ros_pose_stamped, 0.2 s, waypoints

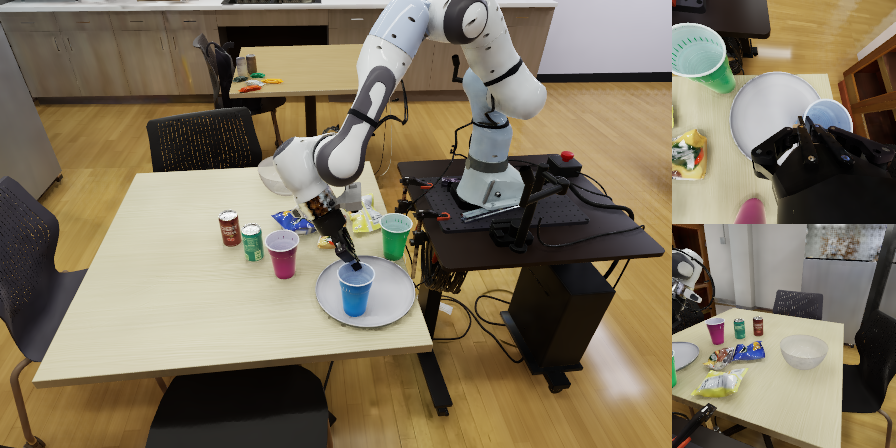R 439 314 116, -47 24 -85, 12 97 21, 8. Camera 578 1133 859, -9 -80 -60, -99 11 0
pose: {position: {x: 0.4390, y: 0.3144, z: 0.1159}, orientation: {x: -0.031, y: -0.961, z: -0.118, w: 0.248}}
gripper: {position: 0.0078}

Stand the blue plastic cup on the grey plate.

pose: {position: {x: 0.4393, y: 0.3146, z: 0.1158}, orientation: {x: -0.031, y: -0.961, z: -0.118, w: 0.248}}
gripper: {position: 0.0323}
